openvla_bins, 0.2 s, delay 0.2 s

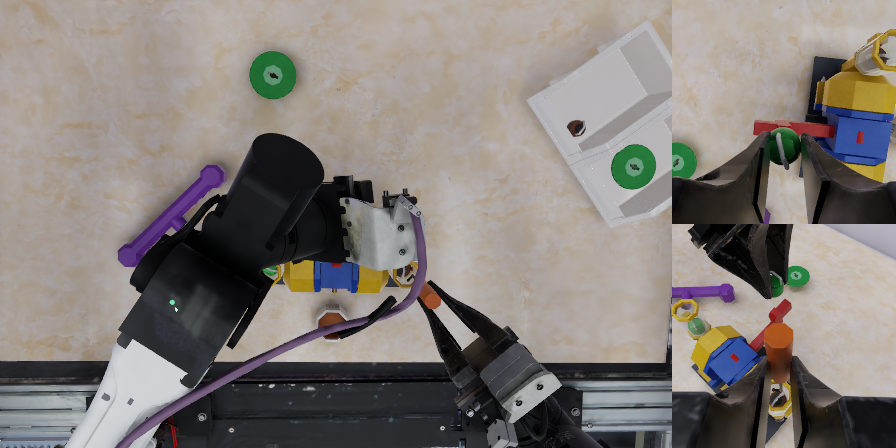R 100 78 522, -64 -77 10, 76 -64 -6, 16. L 12 -18 557, 67 -18 72, 10 98 15, 25. Camera 783, 3 11 -99

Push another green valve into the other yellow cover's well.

128 128 128 128 128 128 0 128 128 128 128 128 128 0
